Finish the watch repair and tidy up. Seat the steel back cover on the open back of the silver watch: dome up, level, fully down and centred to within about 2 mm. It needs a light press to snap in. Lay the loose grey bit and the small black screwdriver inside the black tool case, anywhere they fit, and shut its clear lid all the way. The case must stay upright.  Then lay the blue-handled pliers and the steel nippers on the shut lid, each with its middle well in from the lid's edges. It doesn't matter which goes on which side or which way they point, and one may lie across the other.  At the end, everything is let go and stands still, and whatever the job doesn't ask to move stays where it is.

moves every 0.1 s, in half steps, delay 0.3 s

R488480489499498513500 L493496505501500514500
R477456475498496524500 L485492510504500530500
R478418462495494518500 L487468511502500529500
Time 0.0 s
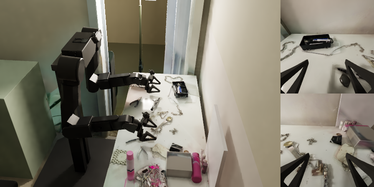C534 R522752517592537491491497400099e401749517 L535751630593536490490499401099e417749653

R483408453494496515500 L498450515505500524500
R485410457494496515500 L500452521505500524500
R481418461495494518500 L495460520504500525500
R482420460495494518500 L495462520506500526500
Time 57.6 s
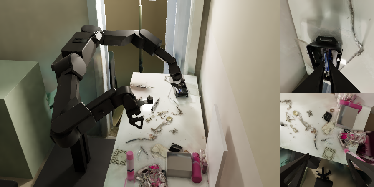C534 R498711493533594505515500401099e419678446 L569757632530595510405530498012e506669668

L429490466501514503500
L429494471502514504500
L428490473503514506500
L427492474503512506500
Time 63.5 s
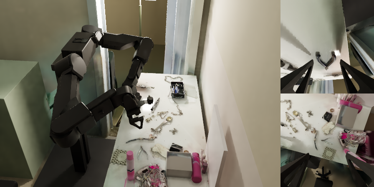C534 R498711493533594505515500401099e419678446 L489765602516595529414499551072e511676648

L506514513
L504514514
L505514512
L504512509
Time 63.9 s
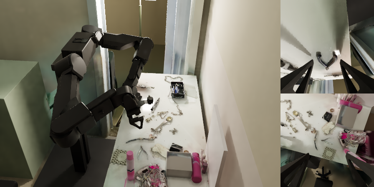C534 R498711493533594505515500401099e419678446 L490766602516594529414499551072e510676648

L502506504
L501502503
hold
hold
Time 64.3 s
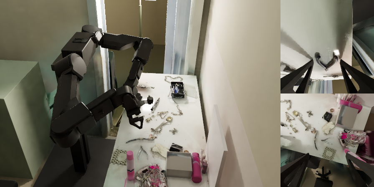C534 R498711493533594505515500401099e419678446 L490767603515594530413499549072e510677649

hold
L500500500500500500460
L500500500500500500460
L500500500500500500460
L500500500500500500460
L500500500500500500460
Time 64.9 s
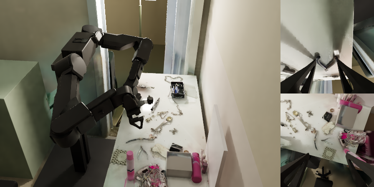C534 R498711493533594505515500401099e419678446 L490768604515594530413499549056e510678649

L500500500500500500460
L500480500
L500460500
L515442497497502498490
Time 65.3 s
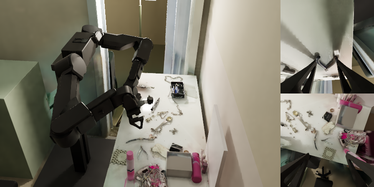C534 R498711493533594505515500401099e419678446 L490768604515594530413499549054e510677649

L534428492494504494490
L556434491493500492490
L565448491492500491490
L570456494493498492490
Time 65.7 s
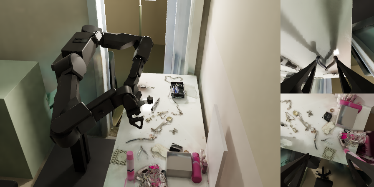C534 R498711493533594505515500401099e419678446 L492762604515594530412499547054e510674651

L557466498497498494490
L564464497496496491490
L567462495493498492490
L582454494493496489490
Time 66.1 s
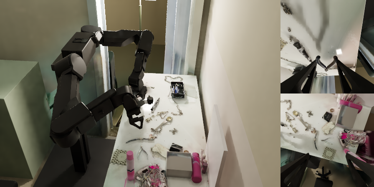C534 R498711493533594505515500401099e419678446 L502754603519595526413504549054e511665654

L566462497497494489490
L562464496496496491490
L563462495495498493490
L584450495493494489490
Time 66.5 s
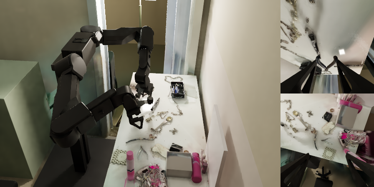C534 R498711493533594505515500401099e419678446 L512750602521595522413508548054e510660656

L566458497494494490490
L563462499496494491490
L565460496495498493490
L584448495494496487490
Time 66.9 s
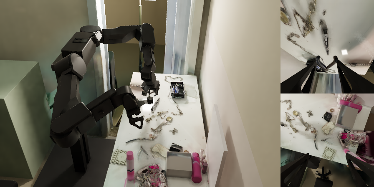C534 R498711493533594505515500401099e419678446 L524744601525595519412514546054e510655656

L566454494495496488490
L561460494496498491490
L564460488495500493490
L583448488494496487490e500482491
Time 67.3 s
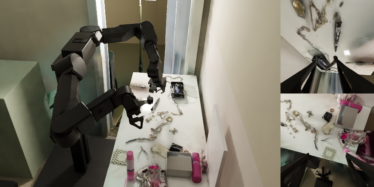C534 R498711493533594505515500401099e419678446 L533740601527595516412517544054e510651657

L564452486495498488490e500486493
L558464480493498492490
L565470479493502492490
L584464479494498487490
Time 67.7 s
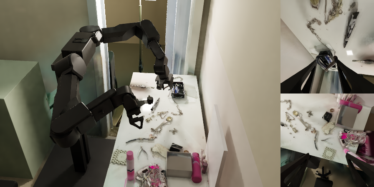C534 R498711493533594505515500401099e419678446 L546734602531594514412523541054e509649657

L559466478494498490490
L554488478494500490490
L558510475493502489490
L565526475492498491490
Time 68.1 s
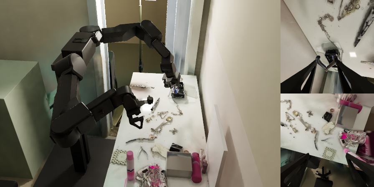C534 R498711493533594505515500401099e419678446 L558731602534593510412528538054e510649655

L535528479
L525538480497500498490e509536473
L532546477494502494490e507542472
L533564475491498495490
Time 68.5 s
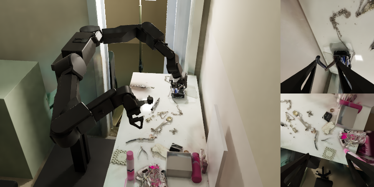C534 R498711493533594505515500401099e419678446 L569732601540591505414536537054e511651652

L518546476
L520540477498502496490
L531542478494502494490
L526552483498498496490
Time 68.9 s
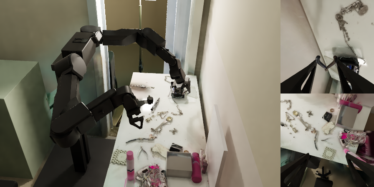C534 R498711493533594505515500401099e419678446 L576744600543590502415540533054e512660647

L518550485499500497490
L512526479
L510514483
L506516485
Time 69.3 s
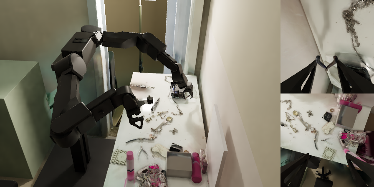C534 R498711493533594505515500401099e419678446 L581753600546589499416544531054e512666642

L500522484
L497522482
L499516478
L501510478
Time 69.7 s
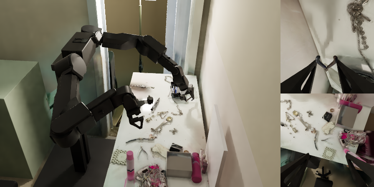C534 R498711493533594505515500401099e419678446 L584756601547588499416545530054e512669639

L499514481
L497518482
L494518483
L490516481
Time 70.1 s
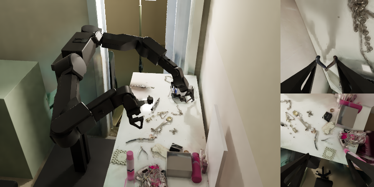C534 R498711493533594505515500401099e419678446 L584759601547588499416545530054e512671638

L489514480
L489514480
L489514480e499512495
L488512481e498510499
